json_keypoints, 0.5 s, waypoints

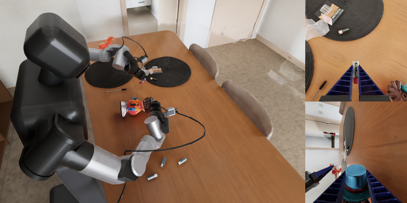R 455 170 69, 44 83 -34, 1 -38 -92, 46. L 440 370 119, 52 21 -83, 43 -90 4, 13. Camera 147 -581 931, 24 65 -72, 93 -36 -1
{"right": {"points": [402.8, 69.5, 109.7, 454.6, 182.1, 99.2, 455.4, 156.9, 38.4]}, "left": {"points": [377.0, 344.7, 218.7, 446.7, 354.9, 120.1, 432.4, 384.8, 118.7]}}

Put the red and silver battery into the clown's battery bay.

{"right": {"points": [402.8, 69.7, 109.8, 454.6, 180.7, 95.5, 455.4, 158.7, 42.5]}, "left": {"points": [311.1, 295.6, 230.7, 386.9, 283.4, 137.9, 386.6, 303.3, 137.2]}}
